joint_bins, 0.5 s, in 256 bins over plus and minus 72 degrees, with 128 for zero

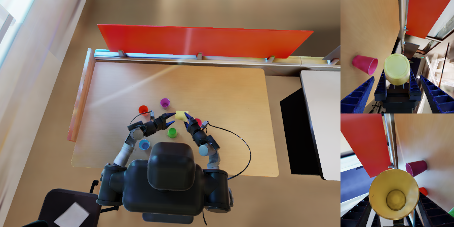R joints 9 -18 12 -114 -60 24 -36, 418 -103 191, 85 45 -28, -33 5 -94, 72. L joints -8 20 -19 -101 81 37 52, 404 -26 201, 55 -80 -24, 34 -5 94, 87. Camera 49 -25 1346, 32 2 -95, 5 -100 0

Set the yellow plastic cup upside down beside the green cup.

127 125 130 128 130 125 132 78 117 126 120 140 127 120 127 181
